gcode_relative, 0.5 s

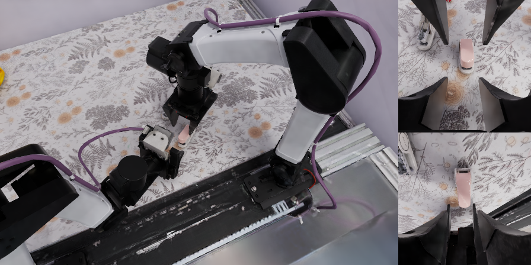R 215 -120 78, 1 1 -100, -81 -59 -1, 49. L 185 -72 34, 57 -78 -26, -81 -59 0, 51. Camera -124 -12 690, 43 -19 -88, -41 -91 0

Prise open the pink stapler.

T1 G91 G1 X-0.4 Y-0.2 Z-0.6 A0.0 B0.0 C0.1 S49.8
T2 G91 G1 X-0.1 Y-0.5 Z0.5 A-0.1 B-0.1 C0.0 S50.4
